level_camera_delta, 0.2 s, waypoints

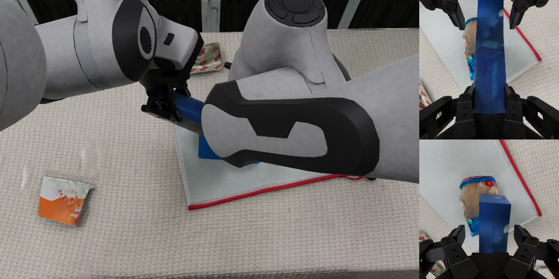R 47 679 340, -15 99 4, -35 -1 -94, 70. L -56 671 375, 29 95 -10, -36 1 -93, 35. Camera 824, 0 91 41, 100 0 0

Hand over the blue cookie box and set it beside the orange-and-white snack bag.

R502503501501500498500 L501498503499498500465
